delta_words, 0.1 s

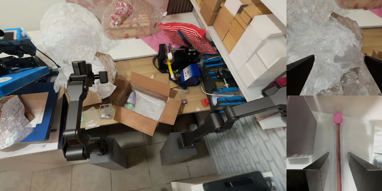R 593 605 259, 53 83 18, 34 -1 -94, 30. L -288 679 510, -5 65 76, 100 -1 8, 86. Camera 952, -1 87 49, 100 1 0

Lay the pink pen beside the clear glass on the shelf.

R left 8 up 10 near 3 tipaway 1 tipright 2 close 1 L right 0
